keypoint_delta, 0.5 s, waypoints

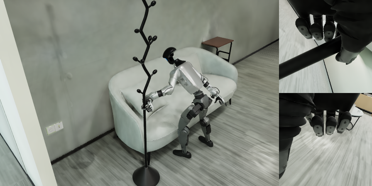R 784 1341 2081, -13 99 11, -86 -17 48, 91, tips -27 -51 133, -35 -166 122, -3 -86 83, 11 -90 81, 23 -97 75. L -4 1063 1619, -82 0 -58, 58 -2 -82, 9, tips 6 87 131, 7 111 132, 9 90 84, 21 93 81, 32 98 73. Camera 1915, -1 49 87, 100 3 0

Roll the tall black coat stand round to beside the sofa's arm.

R500500500 L501499547494503508504502493t500500500i500500500m500500500
